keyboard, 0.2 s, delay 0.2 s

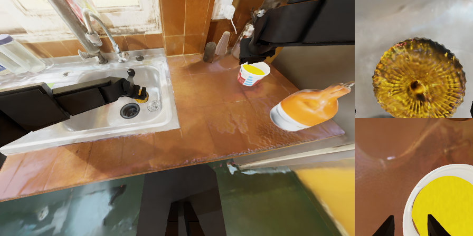R 285 243 415, 20 85 48, 98 -15 -15, 29. L -236 434 409, 7 87 48, 99 1 -16, 99. Base. Camera 328, 0 87 50, 100 0 0

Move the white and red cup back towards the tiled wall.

R> d1 f5 w1 z2 L> a1 r9 s5
